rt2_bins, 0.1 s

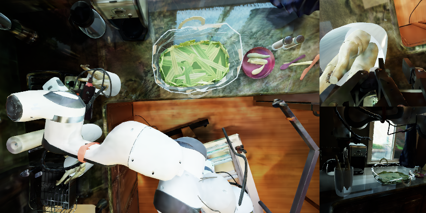R 621 419 418, 9 -6 -99, -85 51 -11, 32. Camera 490 51 1066, -4 9 -100, -31 -95 -7

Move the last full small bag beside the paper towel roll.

0 133 128 123 128 128 121 163
